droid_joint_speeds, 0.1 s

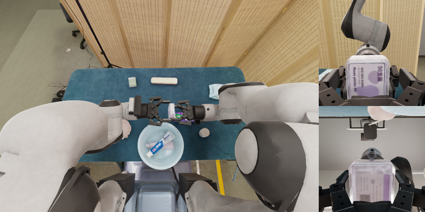R joints 11 19 -25 -142 80 78 -26, 402 -87 206, -1 100 1, -100 -1 0, 57. L joints -62 16 52 -146 -106 83 109, 400 -69 242, 0 -100 1, -100 0 0, 85. Camera 189 -21 803, 39 0 -92, 0 -100 0

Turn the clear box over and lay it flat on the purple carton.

[0.00, 0.00, 0.00, 0.00, 0.00, 0.00, 0.00, 0.80, -0.09, 0.00, 0.07, -0.01, -0.02, -0.02, 0.01, 0.47]
